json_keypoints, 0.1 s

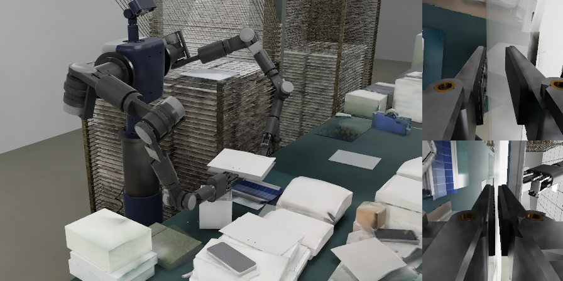R 465 -84 190, 17 98 -12, 2 12 99, 3. L 535 98 201, -2 -75 -66, -3 -66 75, 15. Camera 943 -1677 951, -32 88 -34, 94 34 0
{"right": {"points": [444.9, -201.2, 204.7, 465.0, -85.3, 178.7, 465.6, -82.5, 201.4]}, "left": {"points": [538.1, 187.6, 280.9, 534.7, 86.2, 214.4, 535.9, 109.3, 188.3]}}

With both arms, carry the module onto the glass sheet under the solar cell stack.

{"right": {"points": [444.7, -189.2, 202.4, 465.9, -72.7, 180.9, 466.4, -70.8, 200.8]}, "left": {"points": [541.5, 197.8, 280.6, 537.6, 101.4, 208.5, 538.3, 114.6, 193.6]}}
